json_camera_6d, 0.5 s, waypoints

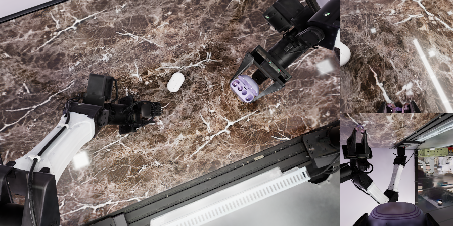R 176 -56 594, -71 67 22, 65 74 -16, 65. L -58 12 747, 74 6 67, 8 98 -18, 28. Camera 766, 0 -18 -98
{"right": {"position": [0.176, -0.056, 0.594], "rotation": [0.270, -0.028, 0.963, 0.653, 0.740, -0.162], "gripper": 0.065}, "left": {"position": [-0.058, 0.012, 0.747], "rotation": [0.666, -0.187, -0.722, 0.079, 0.980, -0.181], "gripper": 0.028}}

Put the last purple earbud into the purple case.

{"right": {"position": [0.176, -0.056, 0.594], "rotation": [0.270, -0.028, 0.963, 0.652, 0.741, -0.161], "gripper": 0.060}, "left": {"position": [-0.048, -0.002, 0.731], "rotation": [0.345, -0.250, -0.905, 0.195, 0.962, -0.191], "gripper": 0.025}}
